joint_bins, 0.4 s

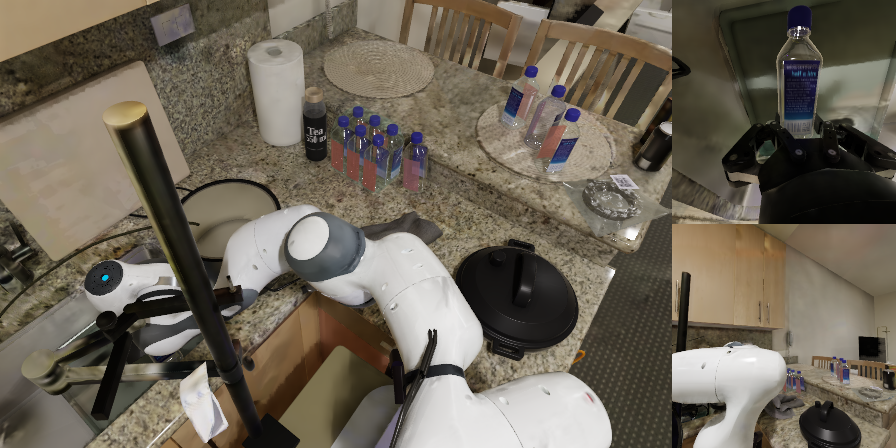R joints 56 88 60 -76 -94 124 59, -85 736 -93, 6 20 -98, -98 21 -2, 58. Camera -211 70 890, 53 39 -75, 59 -81 0

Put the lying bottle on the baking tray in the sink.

138 129 116 139 140 140 125 50
